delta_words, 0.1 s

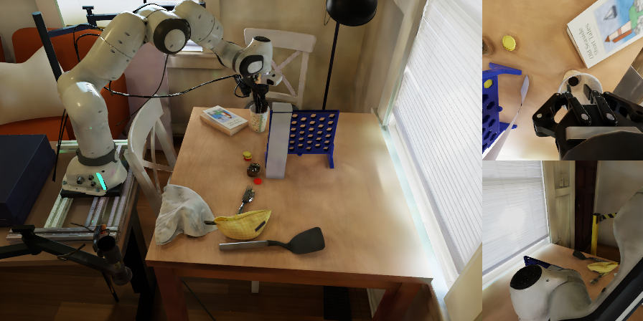R 78 923 1394, 0 100 -1, -29 0 96, 37. Camera 1009, 0 65 76, 100 0 0

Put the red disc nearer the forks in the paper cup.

R left 1 up 18 open 1
